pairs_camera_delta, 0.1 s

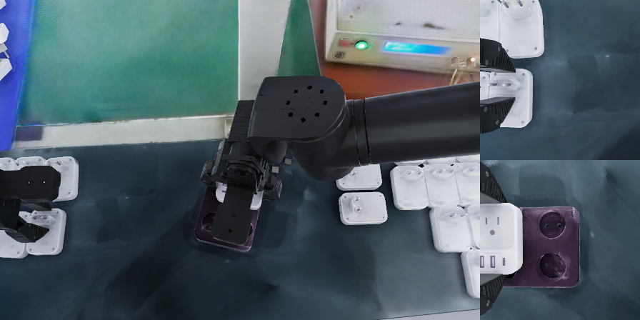R 2 56 732, 0 33 95, -97 -23 7, 82. L -367 108 720, 0 32 95, 3 95 -32, 33. Camera 757, 0 -32 -95

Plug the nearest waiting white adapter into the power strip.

R: position x=+0 y=+0 z=+1 rotation rx=-0.1 ry=+0.1 rz=-0.1 grip=-41 | L: position x=+0 y=+0 z=+3 rotation rx=+0.0 ry=+0.0 rz=+0.1 grip=-1
